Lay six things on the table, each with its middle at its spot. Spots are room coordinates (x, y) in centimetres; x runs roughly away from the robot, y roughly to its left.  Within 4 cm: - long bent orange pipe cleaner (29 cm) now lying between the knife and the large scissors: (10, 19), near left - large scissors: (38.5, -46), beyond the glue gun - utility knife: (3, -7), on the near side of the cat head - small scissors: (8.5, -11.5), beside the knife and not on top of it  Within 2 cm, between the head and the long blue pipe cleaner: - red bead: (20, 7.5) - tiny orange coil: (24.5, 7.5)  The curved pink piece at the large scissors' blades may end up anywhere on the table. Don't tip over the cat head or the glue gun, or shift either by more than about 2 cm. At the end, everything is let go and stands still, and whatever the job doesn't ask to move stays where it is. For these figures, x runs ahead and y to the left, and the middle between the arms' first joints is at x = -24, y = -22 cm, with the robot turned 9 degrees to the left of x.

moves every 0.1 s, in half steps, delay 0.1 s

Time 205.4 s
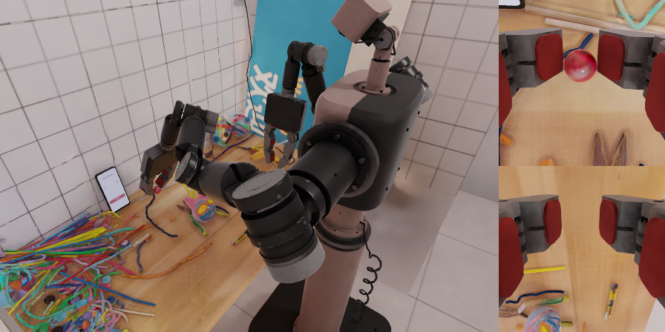C534 R529670499489598486576499435037e570620513 L415685478464589529564501577022e470602390

L498506461489518494500e476500481
L498506452488522494500e473496477
L502502447488528492500e468500470
L502498445488532492500e466500465
L505494446490534493500e466498462
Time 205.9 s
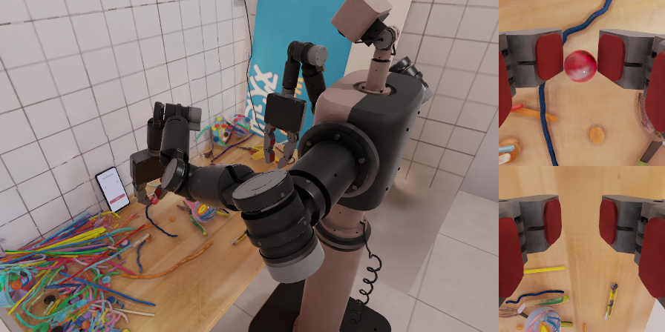C534 R529670499489598486576499435038e570620513 L415686466476594526579504561022e464603385

L509488448494538495500e465500459
L507482452497538494500e469500459
L509480453497536494500e474494464
L511480461500532496500e477496466
L507480470501528498500e482498470
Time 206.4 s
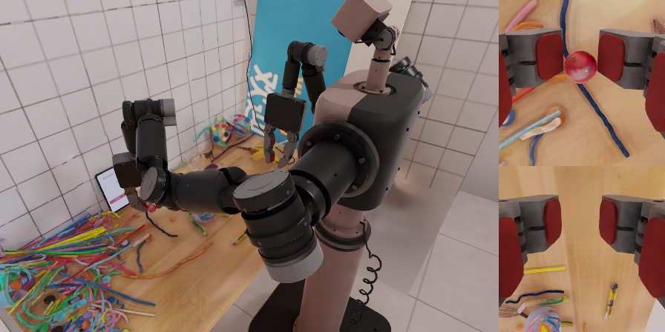C534 R529670499489598486576499435037e570620513 L419681452492596527597501526022e456601375

L506486476500520500500e488494480
L502490488500512500500e493496487
L500496496e499498497
hold
hold
